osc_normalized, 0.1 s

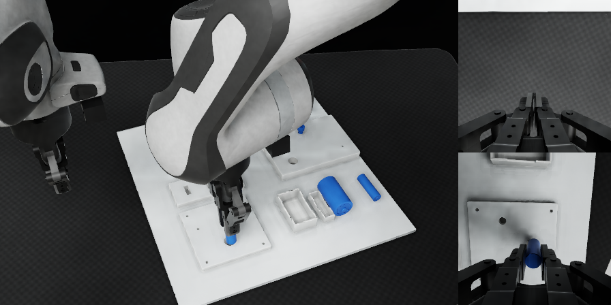R 365 -30 62, -12 -8 -99, -94 -32 14, 15. L 409 208 110, 0 0 -100, -95 -31 0, 1. Camera -119 -2 700, 70 -4 -72, -5 -100 0

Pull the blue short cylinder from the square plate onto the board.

[-0.002, 0.000, -0.003, 0.000, 0.000, 0.000, 1.00, 0.000, 0.000, 0.000, 0.000, 0.000, 0.000, 1.00]
